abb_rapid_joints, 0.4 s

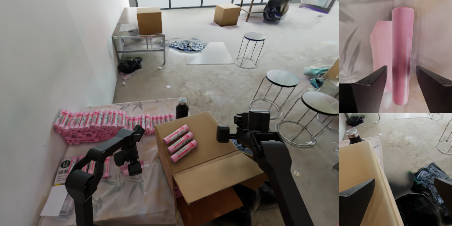R joints -1 69 76 -44 0 1, 356 -292 296, 80 -2 -60, -3 -100 -1, 86. L joints -19 116 84 -60 -3 -127, 351 174 22, -2 6 -100, 95 32 0, 40. Camera -61 -25 819, 71 1 -71, 0 -100 -1
T_ROB_R: MoveAbsJ [-1.0,69.4,76.5,-43.9,0.0,0.9], vmax, fine, tool0;
T_ROB_R: g_MoveTo 86.0;
T_ROB_L: MoveAbsJ [-18.8,116.0,84.1,-60.0,-3.0,-127.4], vmax, fine, tool0;
T_ROB_L: g_MoveTo 39.5;

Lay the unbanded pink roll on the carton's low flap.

T_ROB_L: MoveAbsJ [-18.8,116.5,83.7,-59.2,-3.0,-127.3], vmax, fine, tool0;
T_ROB_L: g_MoveTo 10.3;
